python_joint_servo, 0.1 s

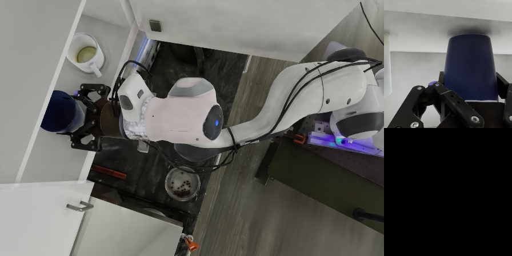R joints 22 27 15 -61 -38 153 33, 752 449 590, 89 31 -34, -33 94 0, 74. Camera 452 444 1462, 4 -11 -99, -90 -44 1
arm.servo_j([0.376, 0.467, 0.256, -1.068, -0.658, 2.677, 0.578])
arm.gripper.move(0.074)

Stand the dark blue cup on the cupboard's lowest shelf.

arm.servo_j([0.395, 0.499, 0.250, -1.022, -0.672, 2.676, 0.585])
arm.gripper.move(0.034)
